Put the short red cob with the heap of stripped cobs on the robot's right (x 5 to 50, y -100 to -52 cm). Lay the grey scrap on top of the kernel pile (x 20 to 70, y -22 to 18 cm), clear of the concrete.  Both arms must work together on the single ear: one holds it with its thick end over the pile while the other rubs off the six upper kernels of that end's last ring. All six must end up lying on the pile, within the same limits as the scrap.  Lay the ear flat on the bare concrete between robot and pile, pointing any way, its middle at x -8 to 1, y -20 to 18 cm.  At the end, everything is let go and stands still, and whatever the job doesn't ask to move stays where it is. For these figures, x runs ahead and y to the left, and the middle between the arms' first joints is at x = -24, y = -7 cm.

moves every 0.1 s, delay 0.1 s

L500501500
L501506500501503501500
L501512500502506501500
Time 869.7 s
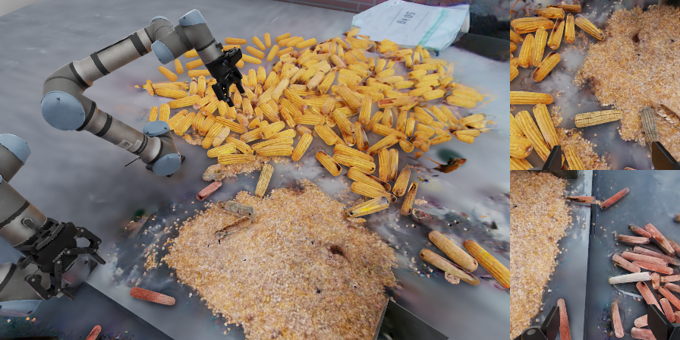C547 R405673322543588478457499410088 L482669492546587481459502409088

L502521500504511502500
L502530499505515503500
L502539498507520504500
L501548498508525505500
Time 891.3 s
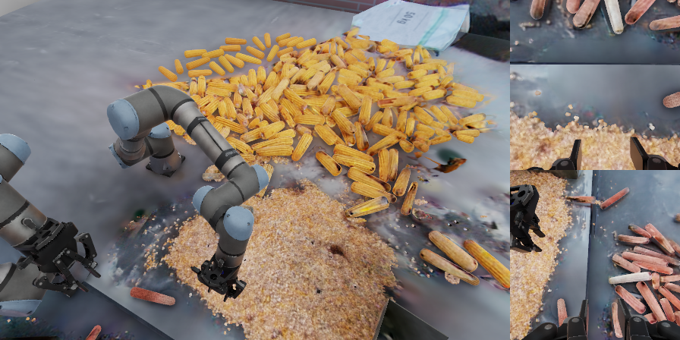C547 R405673322543588478457499410033 L470736344477595479411489545052

L553473622508464500500
L537480594506473500500
L537479623507464500500
L531481648509457501500
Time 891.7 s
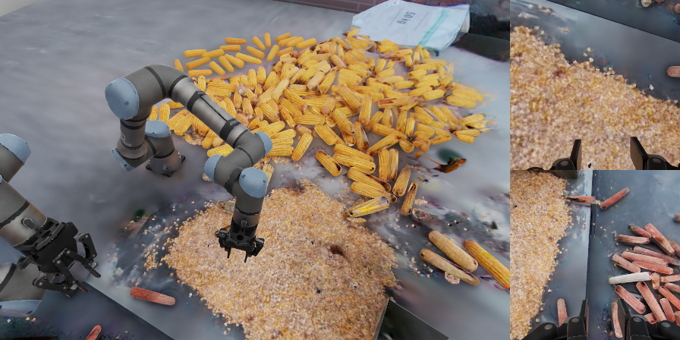C547 R405673322543588478457499410033 L483729370483596479403487519052

L522486623507464501500
L512490642508457501500
L505495604506468500500
L495499623507461501500
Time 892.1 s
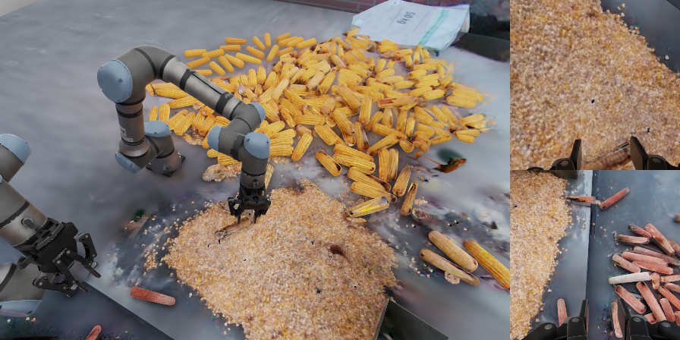C547 R405673322543588478457499410033 L489725402489597481402486486052

L483506637508456501500
L483506612507463501500
L470514621508458501500
L458522623508455501500
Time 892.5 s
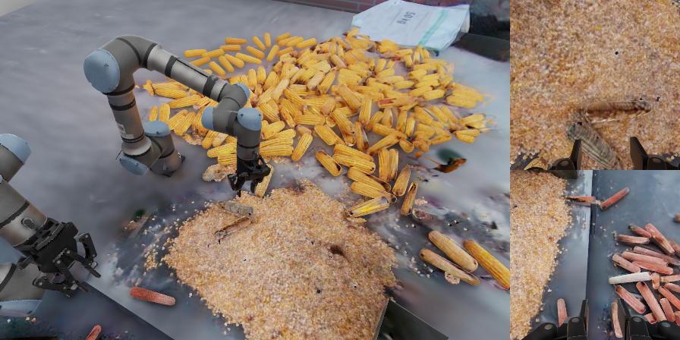C547 R405673322543588478457499410033 L487725432494599484412487454052

L463520596506464501500
L453527599507460501500
L445534595507458502500
L437542595507455502500
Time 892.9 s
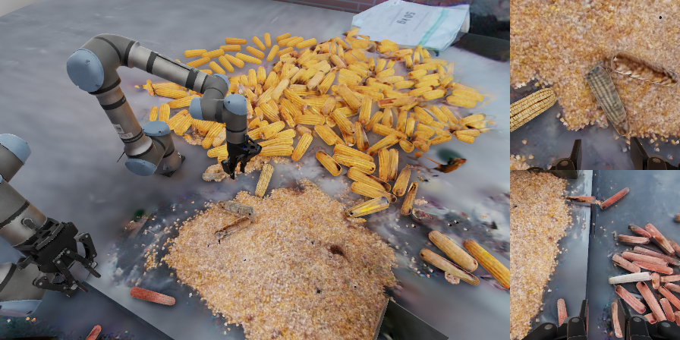C547 R405673322543588478457499410033 L478730458498599489433490427052

L431549590507453502500
L430553579507455502500
L434553567507458501500
L440551554506463501500
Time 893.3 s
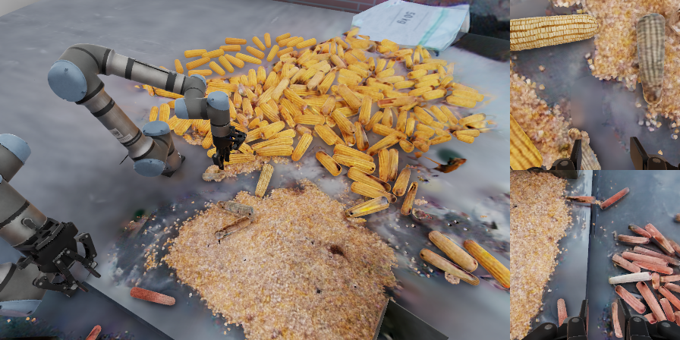C547 R405673322543588478457499410033 L462740480500600494465495407052

L449546542505468501500
L460538531504475501500
L471528520503482501500
L482518512502489501500
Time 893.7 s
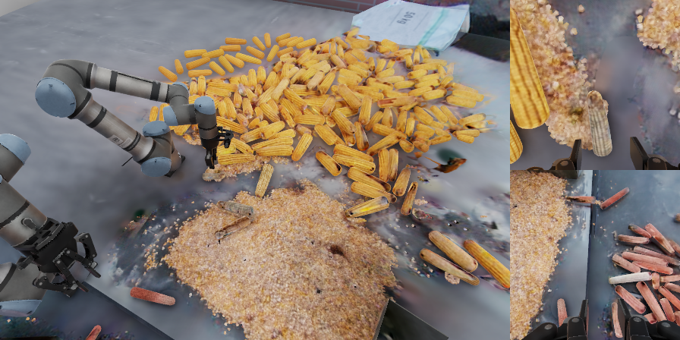C547 R405673322543588478457499410033 L449751491500600499492499400052

L490511507501494500500
L495506504500497500500
L498503502
L499502501
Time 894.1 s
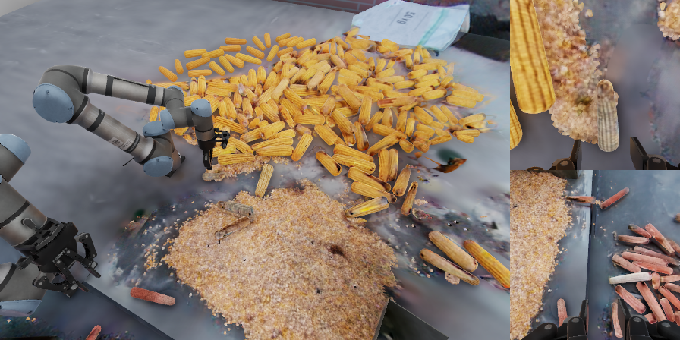C547 R405673322543588478457499410033 L446755494500600500499500400052

hold
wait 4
L501505498500499500500
L502511497
L503517496500498500500
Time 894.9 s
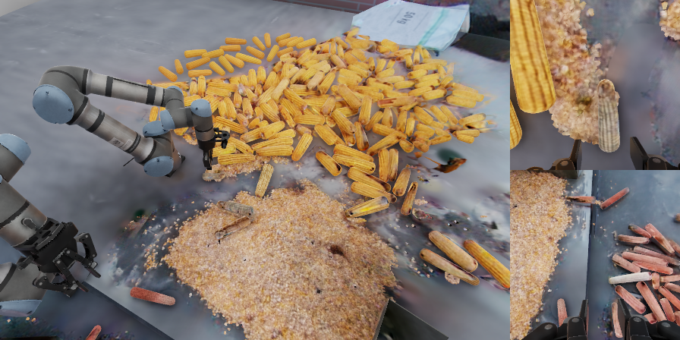C547 R405673322543588478457499410033 L446755494500600500500500400052

L504520495500498500500
L504522495500497500500
L504523494
L503518495
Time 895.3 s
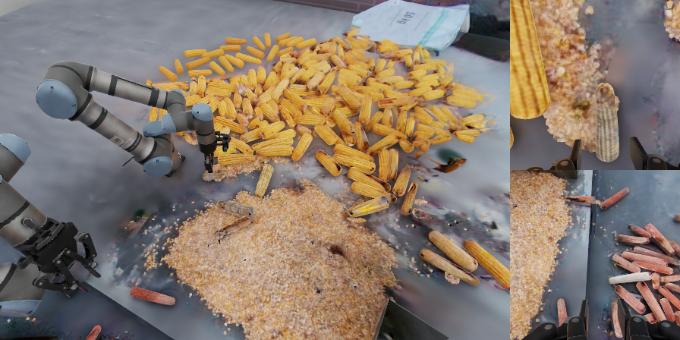C547 R405673322543588478457499410033 L447760493500600500501500400052

L502519497
L501519498
L500522499
L500523499
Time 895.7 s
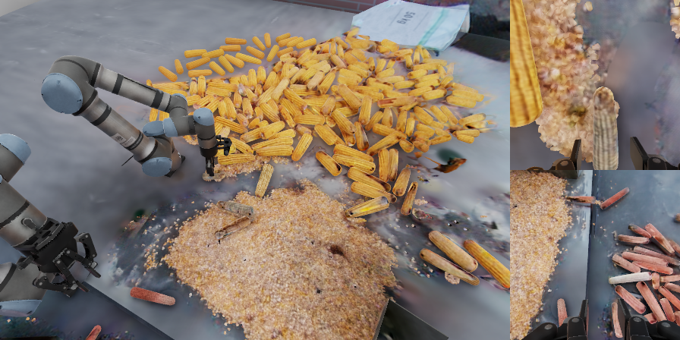C547 R405673322543588478457499410033 L448765492501600500503500400052

L500518499
L500515499
L499511500
L499510500
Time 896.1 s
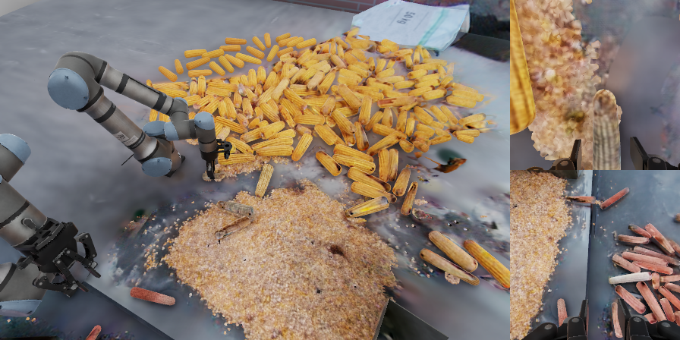C547 R405673322543588478457499410033 L448769492500600500503500400052

L499509500
L500507500
L500504500
L500502500500500501460
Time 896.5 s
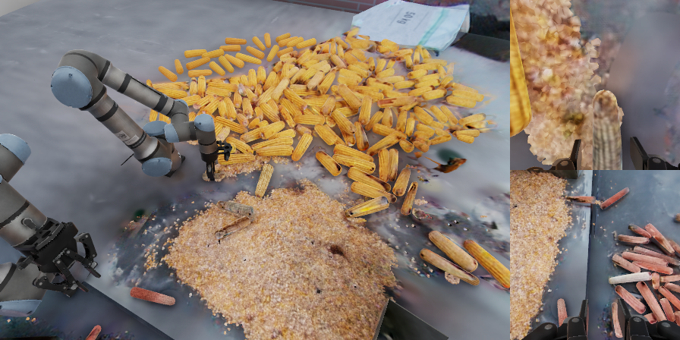C547 R405673322543588478457499410033 L448771492500600500503500400052

L500501500500500501460
L500501500500500500460
hold
L500500500500500500460
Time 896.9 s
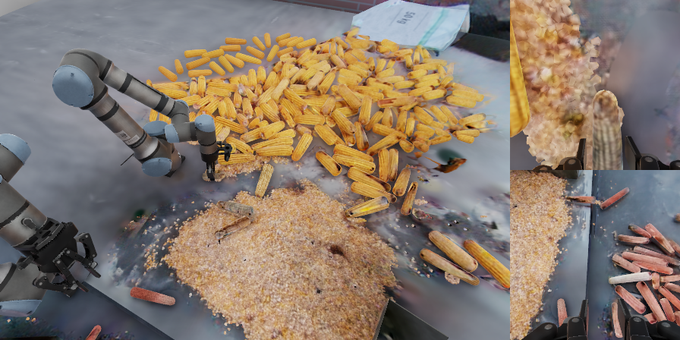C547 R405673322543588478457499410033 L448772492500600499503499400035

L500500500500500500471
L500500500500500500471
L500500500500500500471
hold
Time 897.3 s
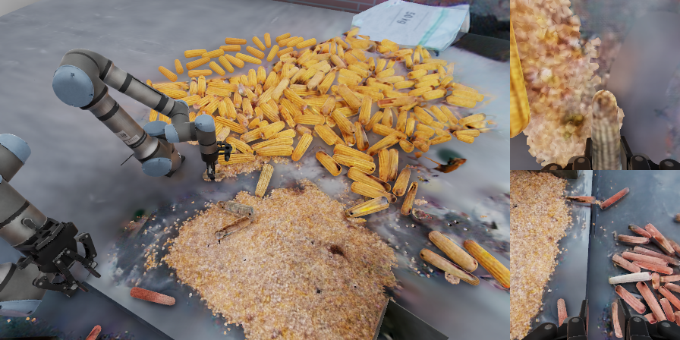C547 R405673322543588478457499410033 L448772492500600500503500400029

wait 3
L500494500
L500488500
L500482500
L500478500
L500476500
L500475500
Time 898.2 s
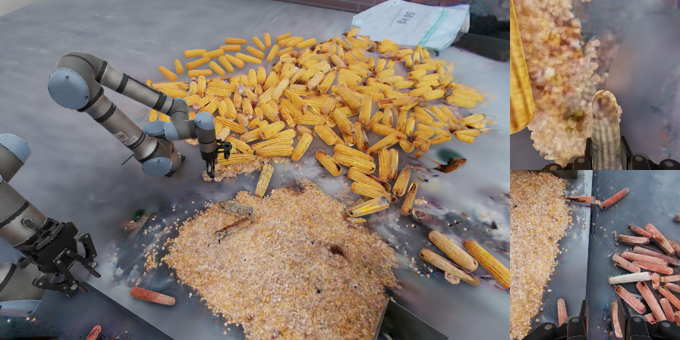C547 R405673322543588478457499410033 L447768492500600499503499400029

L500474500
L501474500
L501474500
L501474500
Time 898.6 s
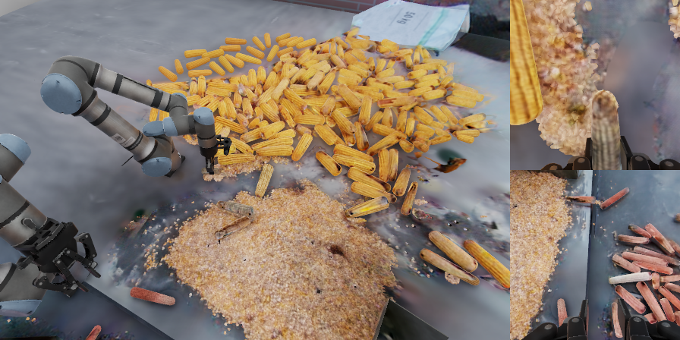C547 R405673322543588478457499410033 L447762492500600499503499400029

L500481500
L500487500
L500492500
L500496500
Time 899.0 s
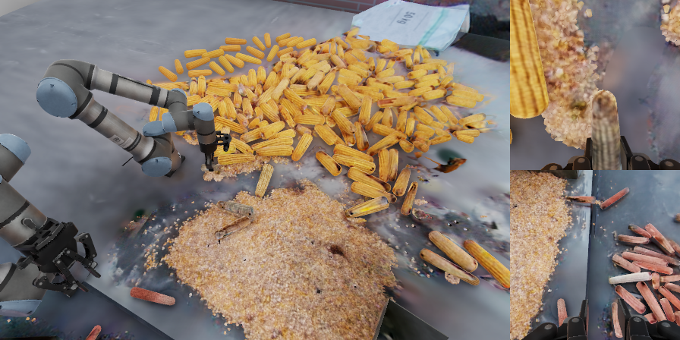C547 R405673322543588478457499410033 L447758492500600499503499400029

L501497500
hold
hold
hold
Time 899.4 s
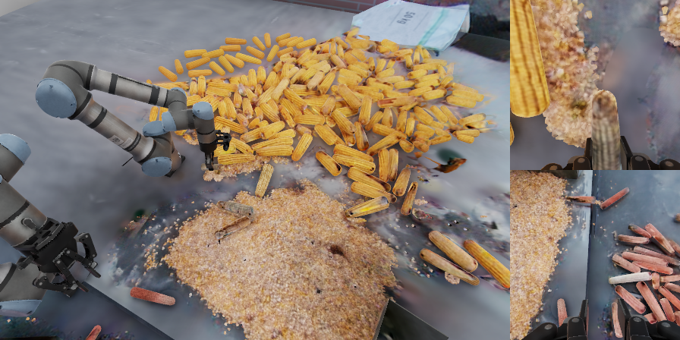C547 R405673322543588478457499410033 L448757492500600500503500400029

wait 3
L501500499500499500490
L504498498500498500490
L509494497500495500490
L516489495500492500490
L524484492500489500490
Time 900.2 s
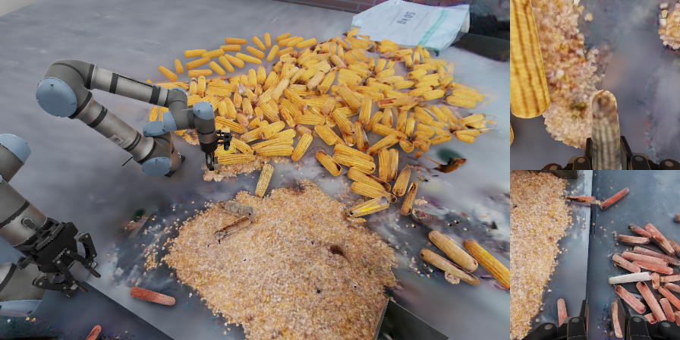C547 R405673322543588478457499410033 L449756491500600500505500400029

L531481489500486500490
L538478485500484500490
L545476480500481500490
L551476475500479500490
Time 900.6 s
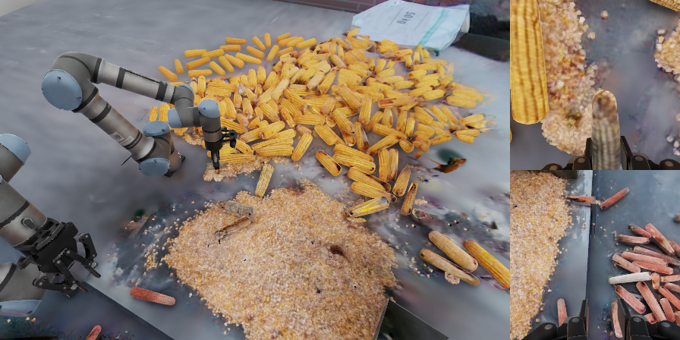C547 R405673322543588478457499410033 L455752489500600500515500401029

L557477469500477500490
L562479463500475500490
L565482457500473500490
L567485451500472500490
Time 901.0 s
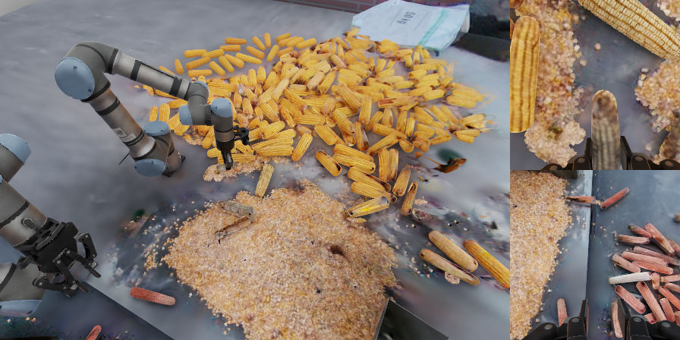C547 R405673322543588478457499410033 L469746482500600500534500406029

L568490445500472500490
L567495439500471500490
L565500433500471500490
L562505428500471500490
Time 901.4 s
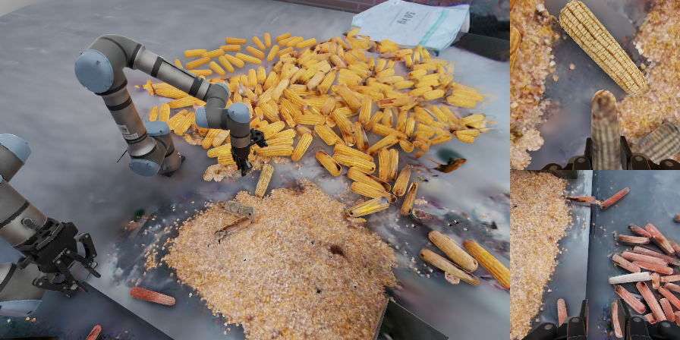C547 R405673322543588478457499410033 L485743469500600500555500417029

L558510425500472500490
L553514423500473500490
L547518423500474500490
L541521425500476500490
